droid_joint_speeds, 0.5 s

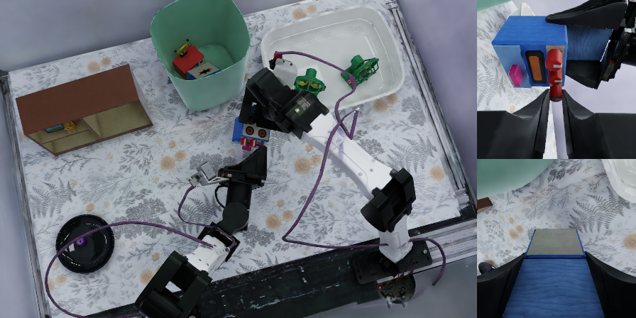R joints 29 116 114 -60 5 55, 414 -59 189, 45 13 -88, -37 -87 -32, 72. L joints -52 104 38 67 -29 -71, 336 -41 177, 92 -39 2, -14 -28 95, 14. Camera 57 88 1387, 22 -6 -97, -27 -96 0

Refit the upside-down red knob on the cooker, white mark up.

[-0.01, 0.01, 0.01, 0.00, -0.01, 0.00, 0.66, 0.03, 0.06, 0.09, -0.03, 0.03, 0.00, 1.00]
